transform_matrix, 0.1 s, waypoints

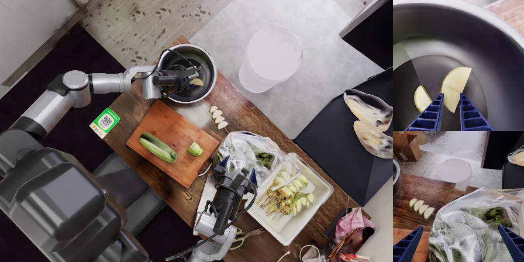R 441 -311 232, 79 23 -57, 28 -96 -1, 103. L 571 70 35, 55 -29 -78, -46 -89 0, 24. Camera 367 -153 1325, 4 4 -100, 70 -72 0
right matrix: 0.551 0.280 0.786 0.441 0.154 -0.960 0.234 -0.311 0.820 -0.008 -0.572 0.232; gripper: 0.103
left matrix: 0.696 -0.463 0.548 0.571 -0.362 -0.886 -0.289 0.070 0.620 0.003 -0.785 0.035; gripper: 0.024

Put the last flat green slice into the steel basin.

left matrix: 0.700 -0.461 0.545 0.570 -0.362 -0.887 -0.286 0.073 0.615 0.003 -0.788 0.026; gripper: 0.014
